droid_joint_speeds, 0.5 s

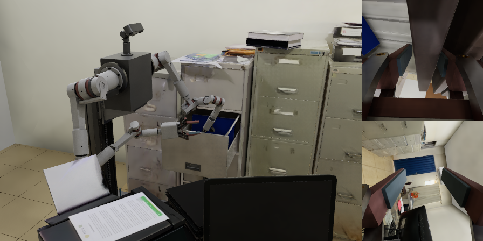R joints 106 -68 -141 -125 -42 43 -25, 432 -76 382, 92 38 11, -6 -14 99, 57. L joints -113 -73 137 -105 -50 130 -63, 325 331 144, -46 16 -87, -1 -99 -17, 37. Camera 902 -1615 1007, -32 88 -34, 94 34 0

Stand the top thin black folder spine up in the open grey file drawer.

[0.00, 0.00, 0.00, 0.00, 0.00, 0.00, 0.00, 0.29, -0.38, -0.07, -0.13, -0.26, -0.70, 0.41, -0.60, 0.51]
